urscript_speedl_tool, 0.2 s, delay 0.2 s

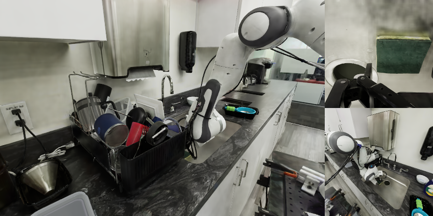R 111 535 760, -21 95 23, -74 0 -67, 88. Camera 428, 0 34 94, 100 1 0

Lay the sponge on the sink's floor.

speedl(in_tool([-0.022, 0.000, -0.166, 0.02, 0.01, 0.00]), a=5)
rq_move(0)
